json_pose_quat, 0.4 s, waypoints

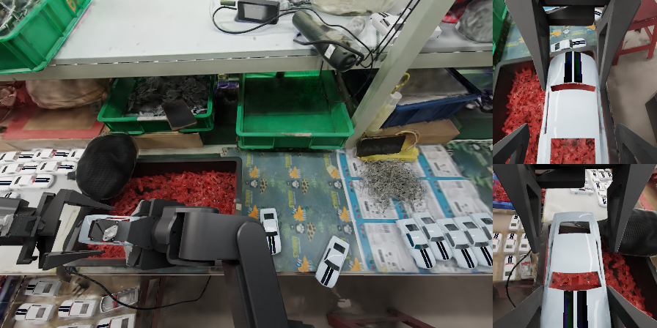R 571 -58 261, 15 87 -48, 98 -6 20, 51. L 573 -2 268, 9 -78 -63, -98 5 -20, 72. Camera 484 -276 634, 52 3 -85, 0 -100 -4
{"right": {"position": [0.571, -0.058, 0.261], "rotation": [0.281, -0.588, -0.627, -0.427], "gripper": 0.051}, "left": {"position": [0.573, -0.002, 0.268], "rotation": [0.242, 0.589, -0.682, 0.359], "gripper": 0.072}}

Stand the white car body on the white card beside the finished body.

{"right": {"gripper": 0.038}, "left": {"position": [0.572, -0.006, 0.268], "rotation": [0.245, 0.589, -0.680, 0.362], "gripper": 0.074}}
